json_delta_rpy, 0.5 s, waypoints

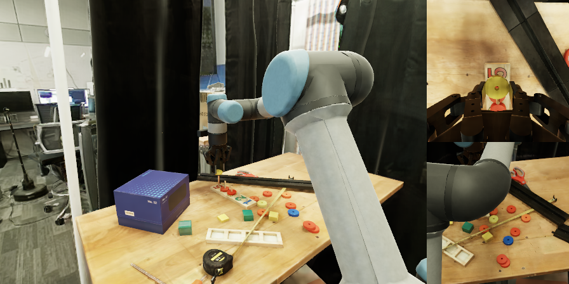R 704 -160 97, 0 0 -100, -9 -100 0, 33. Camera 52 474 444, 71 -66 -25, -69 -73 -3

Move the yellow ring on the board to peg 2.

{"arm": {"position": {"x": -89.7, "y": 2.9, "z": -22.4}, "rotation": {"roll": -1.2, "pitch": -15.0, "yaw": 0.0}, "grip": 0.20}}
